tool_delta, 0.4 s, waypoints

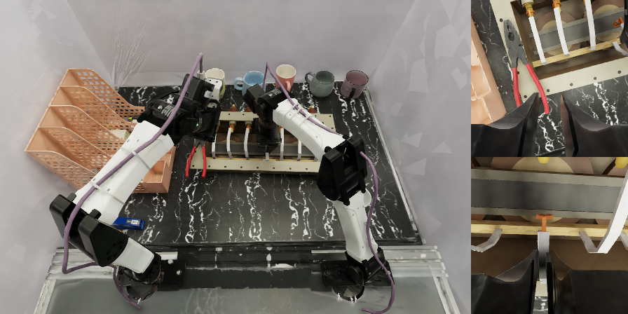R 89 751 473, 4 98 21, 100 -4 1, 10. L -91 598 437, 19 76 62, 95 0 -30, 22. Camera 847, -2 86 51, 100 2 0

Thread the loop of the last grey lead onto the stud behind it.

R529496501503515507490 L500500500500500500501
